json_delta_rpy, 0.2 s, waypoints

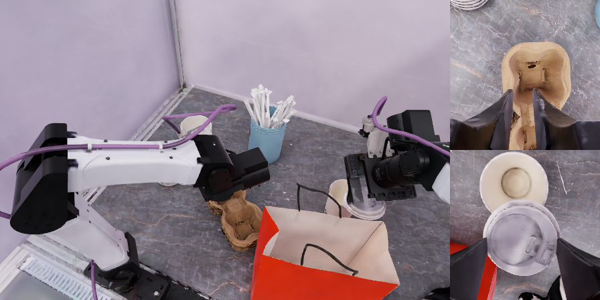R 350 -147 171, 44 22 -87, 49 -87 3, 77. L 253 194 144, 58 45 -68, 73 -65 19, 22. Camera -119 -2 733, 61 27 -74, 41 -91 0

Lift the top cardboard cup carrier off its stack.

{"right": {"position": {"x": -2.6, "y": 1.8, "z": 0.0}, "rotation": {"roll": 1.4, "pitch": 0.6, "yaw": -0.6}, "grip": 0.86}, "left": {"position": {"x": -7.3, "y": 17.7, "z": -10.5}, "rotation": {"roll": 5.7, "pitch": 1.5, "yaw": 1.3}, "grip": 0.25}}
